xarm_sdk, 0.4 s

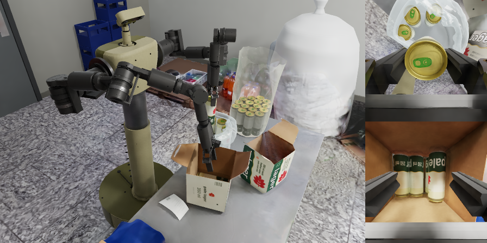R 590 -146 199, 31 -7 -95, 29 -94 16, 76. L 408 158 316, 3 -4 -100, 69 -72 5, 54. Camera 935 -886 982, -46 68 -56, 83 56 0
right.set_servo_cartesian([589.9, -146.2, 199.4, 170.2, -16.0, 20.1])
right.set_gripper_position(834)
left.set_servo_cartesian([408.0, 157.9, 316.1, 176.9, 0.5, 44.0])
left.set_gripper_position(594)

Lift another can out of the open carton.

right.set_servo_cartesian([592.9, -148.0, 173.5, 167.2, -16.0, 20.8])
right.set_gripper_position(846)
left.set_servo_cartesian([408.1, 157.7, 316.2, 176.9, 0.5, 44.0])
left.set_gripper_position(447)
